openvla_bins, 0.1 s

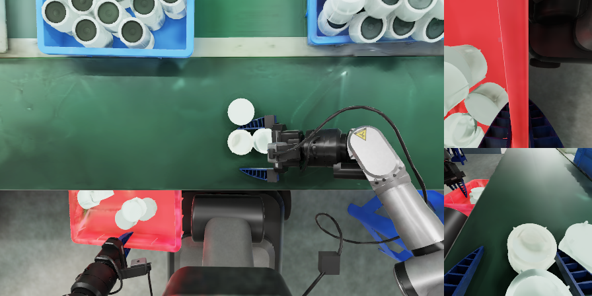R 59 2 723, -89 1 46, -6 -99 -8, 102. L -298 288 885, 19 -36 91, 6 93 35, 17. Camera 732, 0 9 -100

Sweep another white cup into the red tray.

111 133 129 128 128 128 255 128 128 128 128 128 128 0
